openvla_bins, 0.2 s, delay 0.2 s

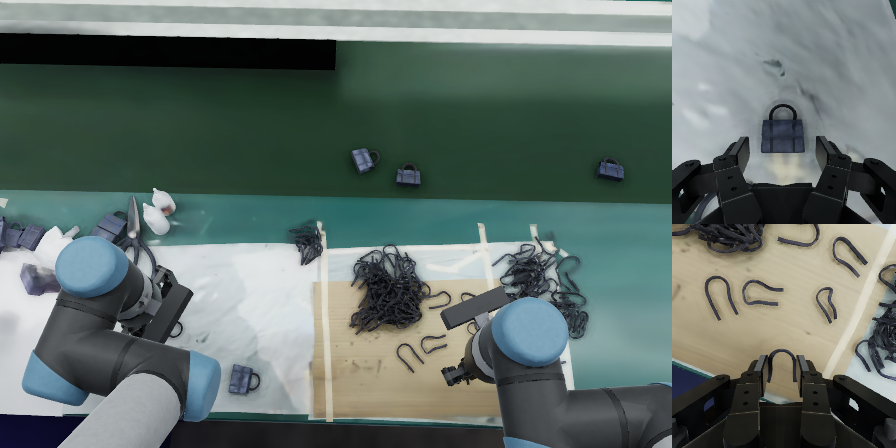R 215 225 898, 0 38 93, 92 -36 15, 26. L -297 158 958, 0 38 93, -43 84 -34, 60. Camera 988, 0 -38 -93

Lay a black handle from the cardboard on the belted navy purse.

120 95 133 128 140 157 0 128 128 128 128 128 128 180
